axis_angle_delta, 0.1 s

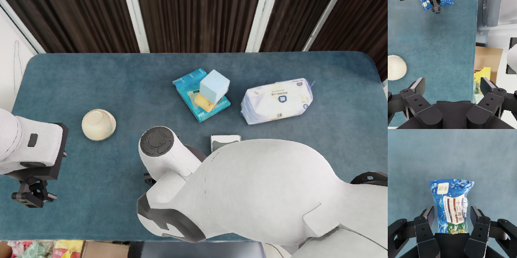R 385 31 46, 1 1 -100, 19 -98 -1, 56. L 328 247 310, -1 -1 -100, -100 -1 1, 85. Camera 183 -54 856, 43 2 -90, 2 -100 -1

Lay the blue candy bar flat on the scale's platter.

right position: 0.3 -0.7 2.1; rotation: -0.24 0.38 0.89 0.2; gripper: 5.6
